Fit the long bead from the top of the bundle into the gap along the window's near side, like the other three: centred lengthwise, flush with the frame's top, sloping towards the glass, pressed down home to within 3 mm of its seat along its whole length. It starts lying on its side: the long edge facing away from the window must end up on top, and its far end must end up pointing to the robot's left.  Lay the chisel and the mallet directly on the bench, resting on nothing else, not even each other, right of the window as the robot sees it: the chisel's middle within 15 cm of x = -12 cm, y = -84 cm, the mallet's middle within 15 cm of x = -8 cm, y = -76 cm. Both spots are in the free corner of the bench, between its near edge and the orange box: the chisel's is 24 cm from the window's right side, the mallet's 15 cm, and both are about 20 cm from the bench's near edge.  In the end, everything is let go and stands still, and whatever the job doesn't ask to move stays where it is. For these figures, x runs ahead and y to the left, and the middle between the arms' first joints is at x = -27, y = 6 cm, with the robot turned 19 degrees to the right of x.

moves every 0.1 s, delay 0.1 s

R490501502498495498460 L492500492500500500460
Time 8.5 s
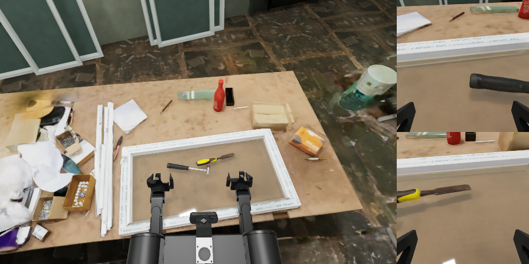C555 R559812387496537593600501504099e575811268 L448810384498533594600501502099e441811263

R483500505496491496460 L484502482499498499460
R467500509494484494468 L470501469498497500464
R460497514494479491488 L459502458497497501484
R456498516493477491500 L453500454498496502500
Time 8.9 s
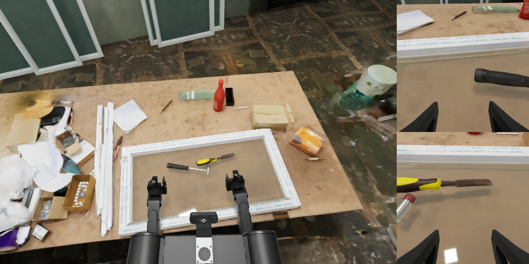C555 R548814387483545588598497521053e576811272 L443810378498533594600499503050e438809256

R455502515491477491500 L454498454498496501500
R455504515491477490500 L456498454498497500500
R456503516491477490500 L455498454498496502500
R456505516490477490500 L454499453497496502500
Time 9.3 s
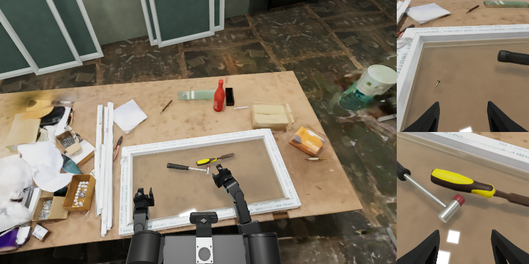C555 R526814390460558571583491555052e580808290 L426810360494536593600499507049e429802238

R456506516490477490500 L457498454497497500500
R455506516490477490500 L454498454497496502500
R453506516490477491500 L454498454497496502500
R448505515490477492500 L456500454497497501500
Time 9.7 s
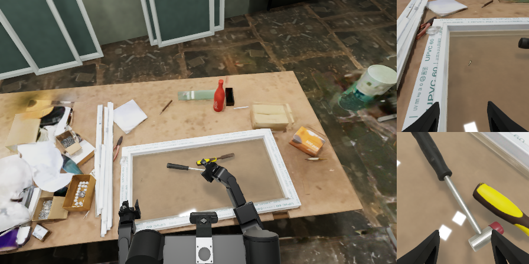C555 R507816394449573545557489581052e577801312 L410809343491538592599498511049e423790222

R449506515489478491500 L455501454496497502500
R457506513490481491500 L452506454495496502500
R463506513491484492500 L451509454495495501500
R474507509492488494500 L451520457495495500500
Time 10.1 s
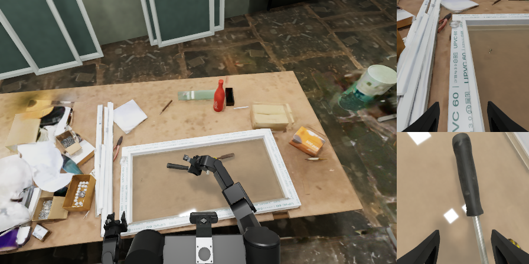C555 R487816397447583519527495596052e566789333 L395808327489538592599499513049e419777209

R481506508494492496500 L451528461495495501500
R492505505496496498500 L456533467495495500500
R499503503 L461531471495495500500
R501500502 L470524477496496500500
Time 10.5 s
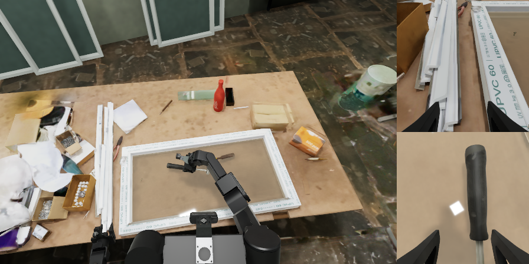C555 R481818399451586508516500599052e559781342 L381817314485541590599499516049e416770205

R500499502e505493505 L476518481496497500500
R500499502e505493505 L485510487497498501500
R505499505 L490505492
R507500506 L495501494
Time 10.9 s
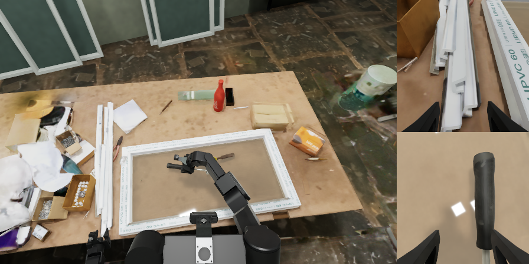C555 R478818397450586507514501599052e558779343 L375822310483542589598499519049e415769205

R505500504 L495501495
R504500502 L495501495
L495501495
L496501496
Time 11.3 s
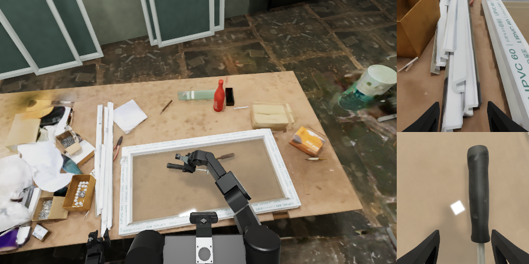C555 R480818399451587507515500599052e559779343 L374822310483543589598499519049e415769205

R498498500 L498501497
hold
hold
hold
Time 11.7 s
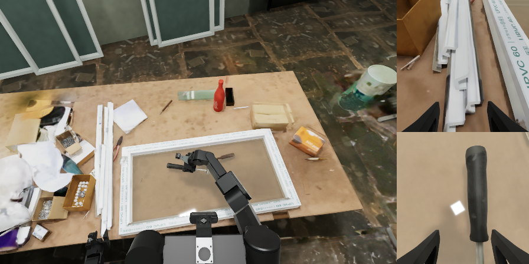C555 R480818399450587508516500599052e559779343 L374823309483543588598500519049e414768205

hold
R499508505500500500494
R499515511500499500494
R500526513499498497500
R497531511499499498500
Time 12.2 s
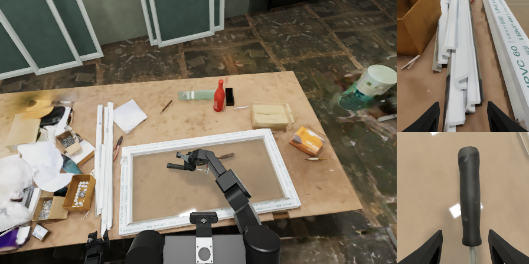C555 R480820403448585509516499599047e559776345 L374823309483543588598500519049e414768205

R491529502498499498500
R489526494497498498500
R489519495
R491515496
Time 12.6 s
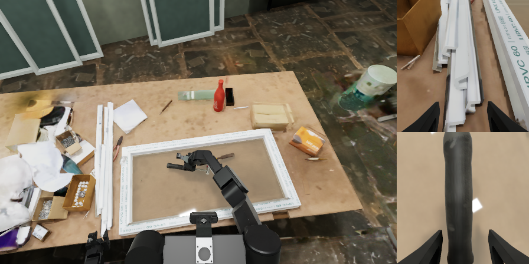C555 R479830406449586508516500599047e554771349 L374823309483543588598500519049e414768205

R493508497
R494504496
R494501496
R493500496
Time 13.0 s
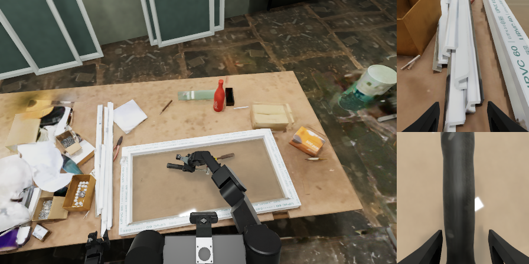C555 R479833406450586507516501599047e552769350 L374823309483543588598500519049e414768205

R492500496
R494500497
R497500498
hold
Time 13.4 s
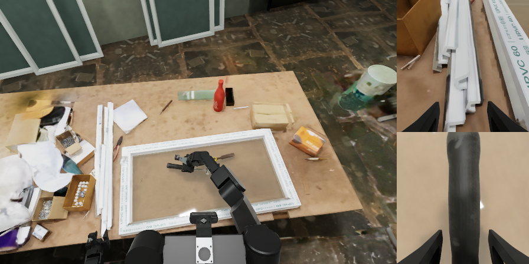C555 R477833405449586507514500599047e551769349 L374823309483543588598500519049e414768205

hold
hold
R500501500500501500460
R500500500500500500460
R500500499500500500468
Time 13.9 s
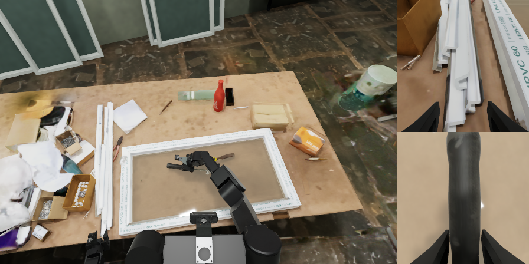C555 R477833405450586507514500599031e551769349 L374823309483543588598500519049e414768205

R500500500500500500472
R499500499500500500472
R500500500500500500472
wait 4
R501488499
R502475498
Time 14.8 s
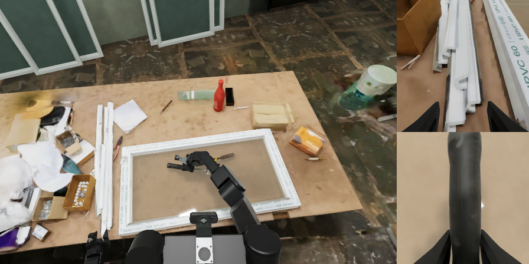C555 R477833405451587507514501599029e552770349 L374823309483543588598500519049e414768205

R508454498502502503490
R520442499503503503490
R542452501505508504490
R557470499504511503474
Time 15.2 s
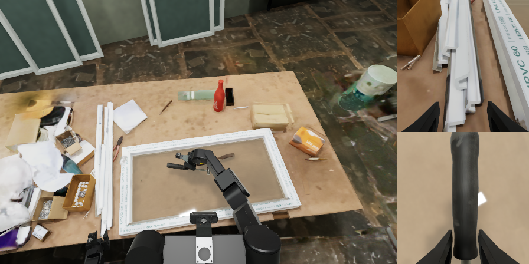C555 R482818402453588506517502598016e560776345 L374823309483543588598500519049e414768205

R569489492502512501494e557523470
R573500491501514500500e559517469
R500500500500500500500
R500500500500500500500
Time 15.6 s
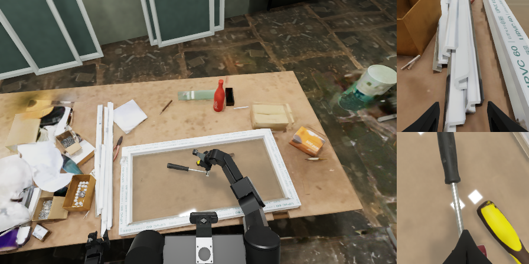C555 R506814401453587515533502594000e577783336 L374823309483543588598500519049e414768205

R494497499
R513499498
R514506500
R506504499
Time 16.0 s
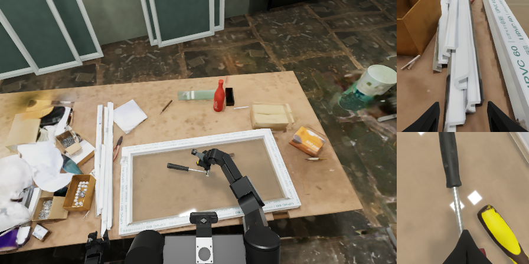C555 R503812401453587515532501595000e576783337 L374823309483543588598500519049e414768205

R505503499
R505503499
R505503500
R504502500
